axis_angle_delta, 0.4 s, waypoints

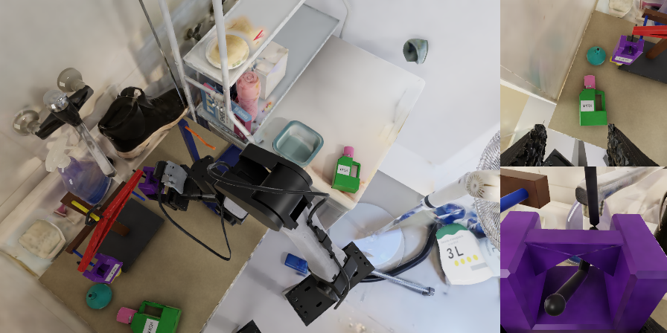R 434 67 211, 68 68 -26, 71 -71 0, 56. L 118 250 453, 49 39 -78, 63 -78 0, 42. Camera 71 30 987, 32 -23 -92, -58 -81 0

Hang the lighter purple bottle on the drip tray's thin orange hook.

right position: -1.7 -0.9 0.7; rotation: 0.01 -0.35 -0.94 0.2; gripper: 1.5
left position: 0.0 0.0 0.0; rotation: 0.02 -0.34 -0.94 0.1; gripper: 4.2
